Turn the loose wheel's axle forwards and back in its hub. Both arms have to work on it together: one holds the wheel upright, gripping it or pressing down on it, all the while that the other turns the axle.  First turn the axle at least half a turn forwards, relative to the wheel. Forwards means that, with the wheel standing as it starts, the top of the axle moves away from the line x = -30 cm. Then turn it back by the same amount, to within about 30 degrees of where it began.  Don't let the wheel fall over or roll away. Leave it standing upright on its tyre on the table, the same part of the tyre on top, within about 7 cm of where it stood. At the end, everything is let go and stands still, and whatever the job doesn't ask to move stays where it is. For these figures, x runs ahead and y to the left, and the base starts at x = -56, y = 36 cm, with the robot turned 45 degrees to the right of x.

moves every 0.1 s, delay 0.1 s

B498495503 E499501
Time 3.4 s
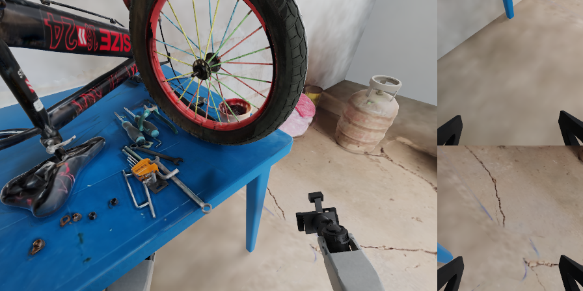C541 R590684363508561579598481504089e586655212 L442690357490565576599515500089e454655207 E500542

R503501499 B497491510
R503501499 B495486515
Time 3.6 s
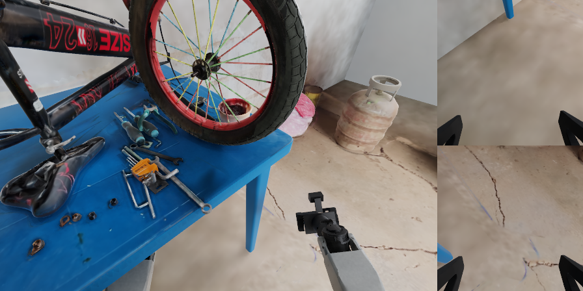C541 R590684363508561579598481504089e586655212 L442690357490565576599515500089e455655207 E500542

R502500499 B494483517
B493482518
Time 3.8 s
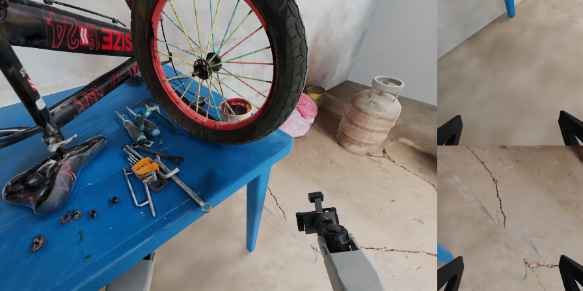C541 R589684364507561579598481505089e587655212 L441690356490565576599515501089e455655206 E500542

B493481518
B493481518
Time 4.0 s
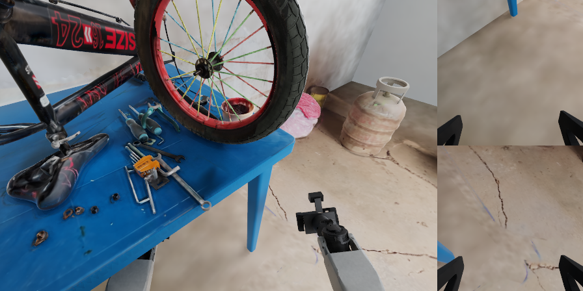C540 R583683366508561579598481504089e579654214 L435688360490565576599515500089e447654210 E500542

B493481518
B492482518
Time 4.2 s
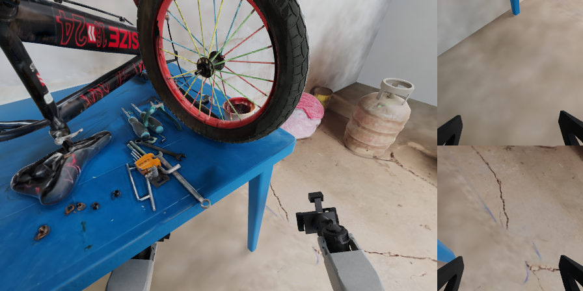C541 R590683366508561579598481504089e586654215 L442688360490565576599515500089e454654211 E500542

B492482518
B492482518
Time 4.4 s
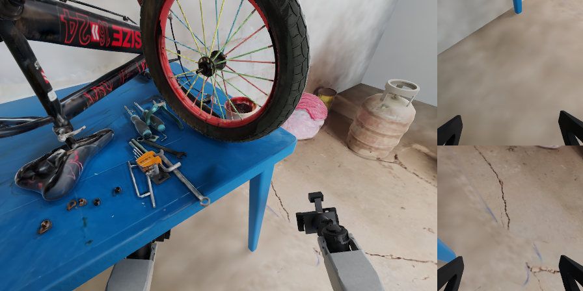C541 R590683366508561579598481504089e586654215 L442688360490565576599515500089e454654210 E500542

B493482518
B493481518
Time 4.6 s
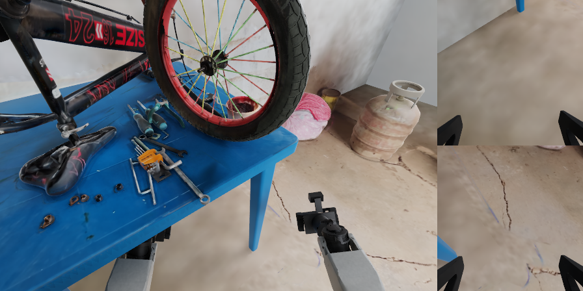C541 R587680364509561579598481503089e582651212 L439686359491565576599515499089e450651209 E500542

B493481518
B493481518
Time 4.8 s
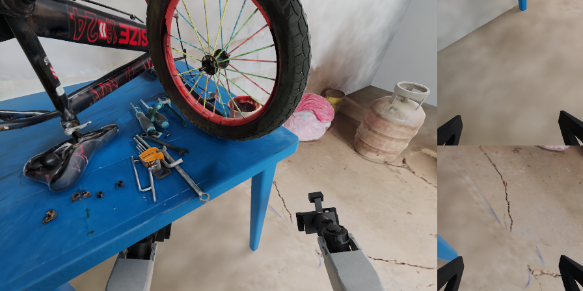C541 R589685365508561579598481505089e586656213 L441690358490565576599515501089e454656208 E500542

B493482518
B493482518
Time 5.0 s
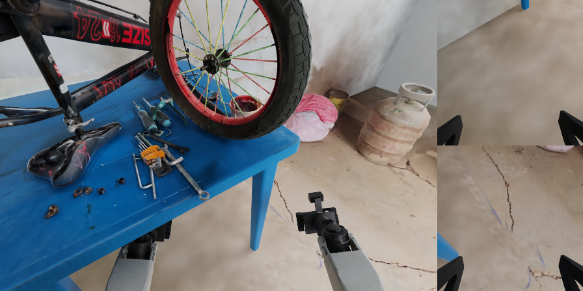C541 R587682366508561579598481505089e584653215 L439688359490565576599515500089e452653210 E500542

B493482518
B492482518
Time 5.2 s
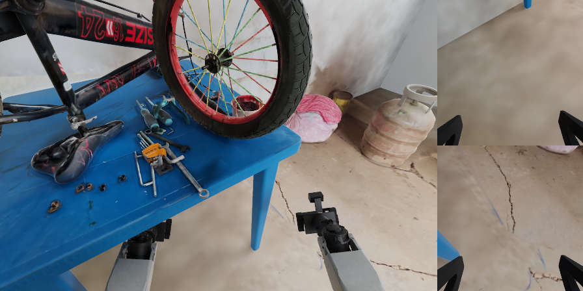C541 R590689363508561579598481504089e585660211 L442694357491565576599515500089e453660208 E500542

B492482518
B492482518
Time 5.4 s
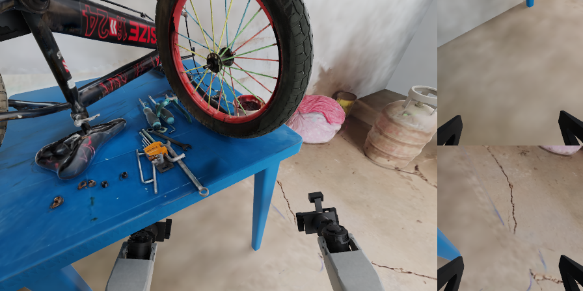C541 R590689363508561579598481504089e585660211 L442694357491565576599515500089e454660208 E500542

B493482518
B493482518
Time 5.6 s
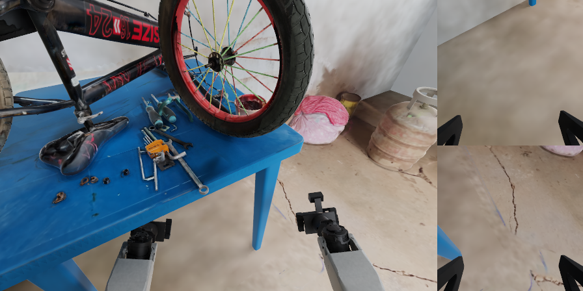C541 R587683366508561579598481504089e583654215 L439688360490565576599515500089e452654211 E500542

B493482518
B493481518
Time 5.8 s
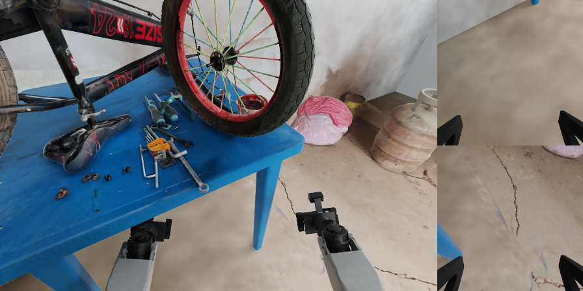C541 R587686364508561579598481504089e583657213 L439692358490565576599515500089e451657208 E500542

B492481518
B492481518
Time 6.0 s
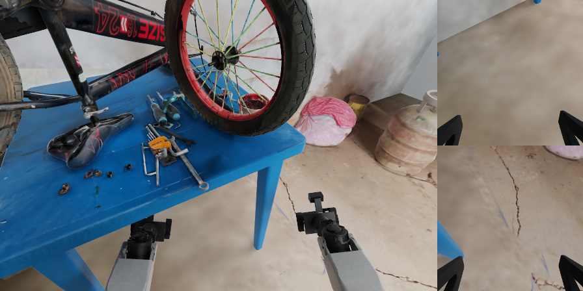C540 R584680367508561579598481505089e581651216 L436686360490565576599515501089e449651211 E500542

B492482518
B493482518
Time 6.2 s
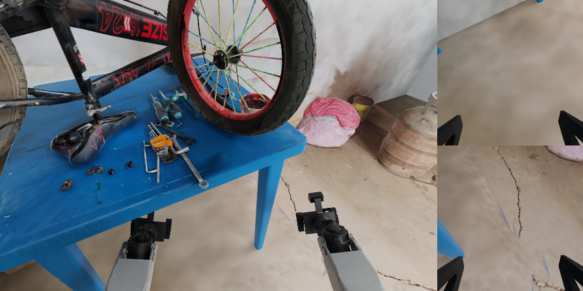C540 R584680367508561579598481505089e581651216 L436686360490565576599515501089e449651211 E500542

B493482518
B493482518
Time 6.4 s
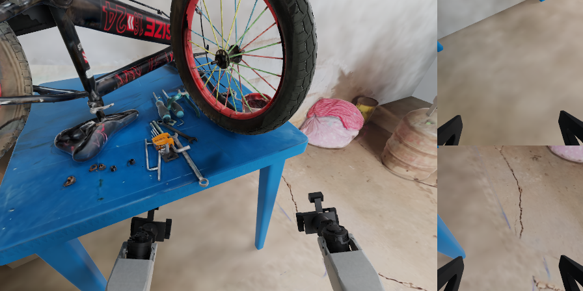C541 R585687365508561579598481504089e582658213 L437693358490565576599515500089e450658209 E500542

B493482518
B492482518
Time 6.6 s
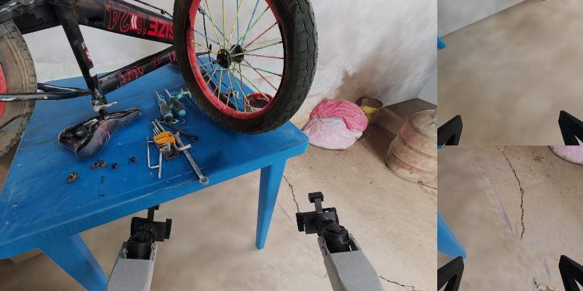C541 R586684364509561579598481503089e581655212 L438690359491565576599515499089e449655210 E500542

B492482518
B492482518
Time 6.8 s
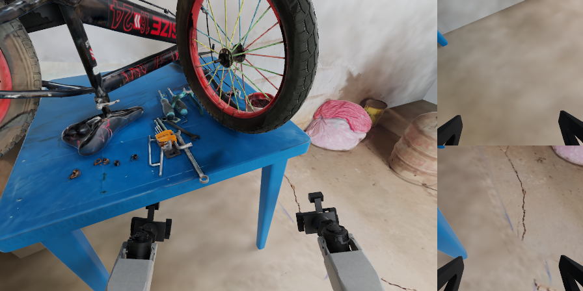C541 R586684364509561579598481503089e581655212 L438690359491565576599515499089e449655209 E500542

B493482518
B493482518
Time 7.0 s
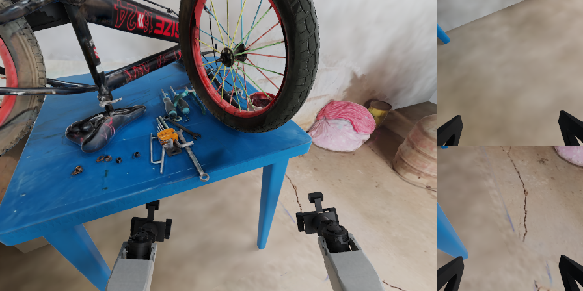C540 R586686366508561579598481504089e582657215 L438691360490565576599515500089e450657210 E500542

B493482518
B493482517
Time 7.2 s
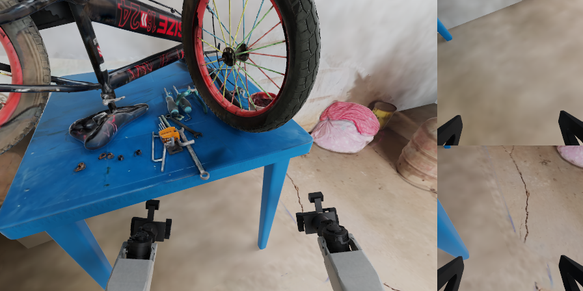C541 R585686363508561579598481504089e582657211 L437692356490565576599515500089e450657206 E500542

B492482517
B492482518
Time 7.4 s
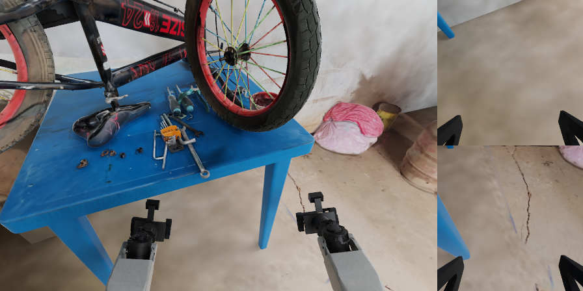C541 R586681363508561579598481505089e583652211 L438687356490565576599515501089e451652206 E500542

B492482518
B493481518
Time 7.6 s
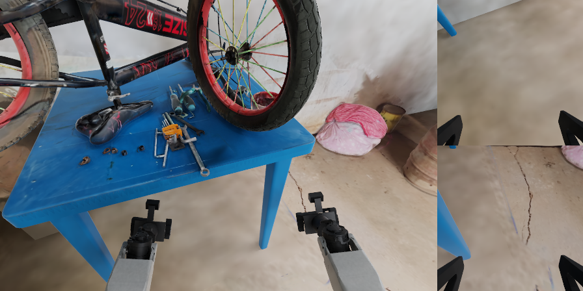C541 R585681363508561579598481505089e583652211 L437687355490565576599515501089e451652206 E500542

B493481518
B493481518
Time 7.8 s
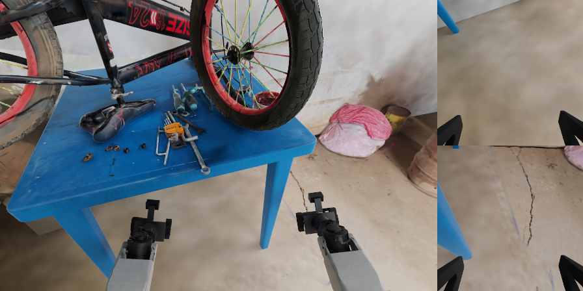C541 R583685364508561579598481505089e581656212 L435691356490565576599515501089e449656207 E500542

B493482518
B493482518
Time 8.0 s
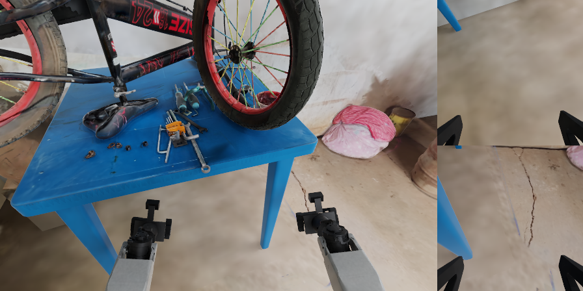C541 R585685363508561579598481504089e581656212 L437691357491565576599515500089e449656208 E500542

B494482518
B494481518
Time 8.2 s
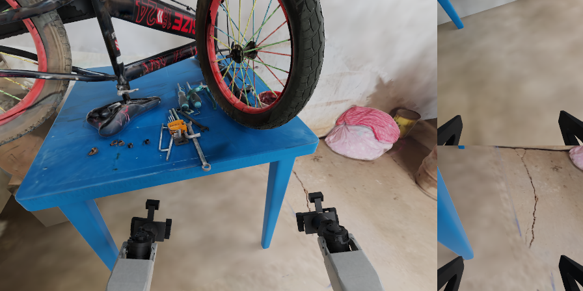C541 R587686360508561579598481505089e584657208 L439691353490565576599515500089e453657203 E500542

B494481518
B494481518
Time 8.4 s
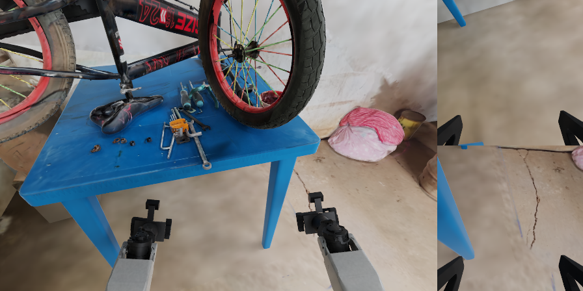C541 R589683366507561579598481505089e587654215 L441689359489565575599515501089e455654209 E500542

B494481518
B494481518
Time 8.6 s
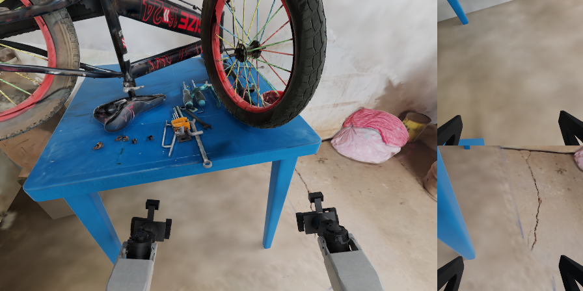C541 R591682362508561579598481504089e586653210 L443688356491565576599515500089e455653206 E500542

B494481518
B494481518
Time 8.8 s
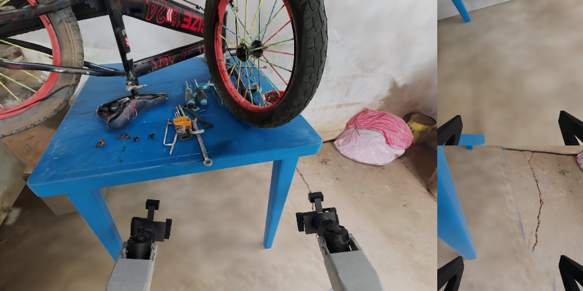C540 R588687364508561579598481504089e585658212 L440693358490565576599515500089e453658208 E500542

B494481518
B494481518
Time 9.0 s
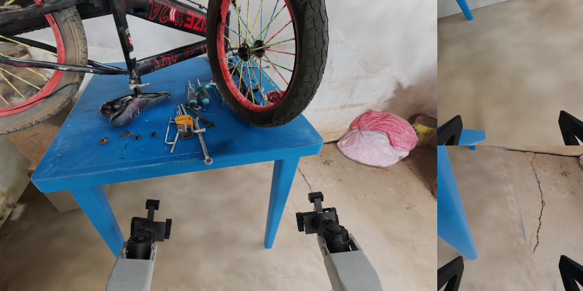C541 R587683365508561579598481505089e584654214 L439689359490565576599515500089e452654209 E500542

B494481518
B494482518
